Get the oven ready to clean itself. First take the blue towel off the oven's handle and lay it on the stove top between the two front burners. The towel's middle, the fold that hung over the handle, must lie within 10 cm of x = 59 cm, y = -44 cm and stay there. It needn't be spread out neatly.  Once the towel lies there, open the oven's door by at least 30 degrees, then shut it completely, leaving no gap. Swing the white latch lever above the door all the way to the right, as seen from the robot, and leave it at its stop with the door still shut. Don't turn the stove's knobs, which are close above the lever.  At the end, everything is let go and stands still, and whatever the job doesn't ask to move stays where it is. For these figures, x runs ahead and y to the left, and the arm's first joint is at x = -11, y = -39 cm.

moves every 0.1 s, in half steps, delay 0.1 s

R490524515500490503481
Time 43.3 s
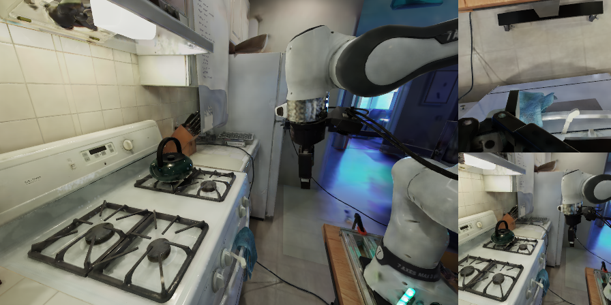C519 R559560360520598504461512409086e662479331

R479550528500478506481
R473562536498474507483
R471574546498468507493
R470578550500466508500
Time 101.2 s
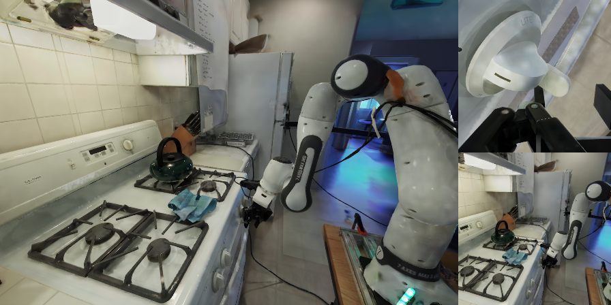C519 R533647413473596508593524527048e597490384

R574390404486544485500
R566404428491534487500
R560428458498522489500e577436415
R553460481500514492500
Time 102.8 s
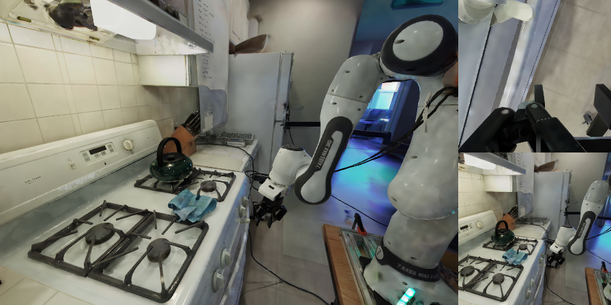C519 R543633401481598507598519507048e609478369

hold
hold
hold
hold
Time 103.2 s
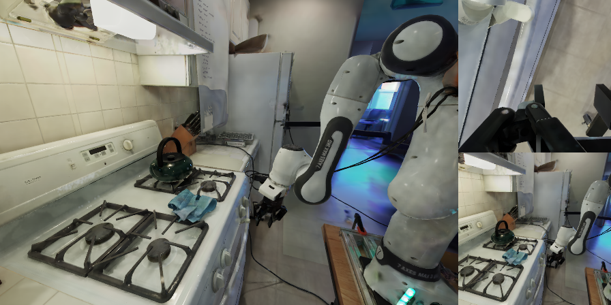C519 R543633401481598507598518508048e609478369

hold
hold
hold
hold
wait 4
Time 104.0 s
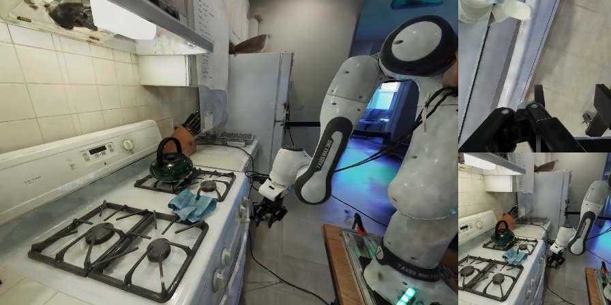C519 R543633401481598507598518508048e609478369

done
